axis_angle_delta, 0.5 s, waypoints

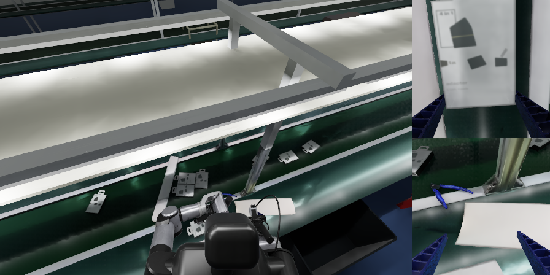R 336 -216 88, 80 12 -59, 14 -99 -2, 103. L 296 30 40, -9 24 -97, 95 32 -1, 95. Camera -50 38 1284, 65 0 -76, -2 -100 -2

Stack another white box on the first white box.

left position: 0.2 0.2 -0.5; rotation: 0.92 -0.36 0.13 0.7; gripper: 10.3
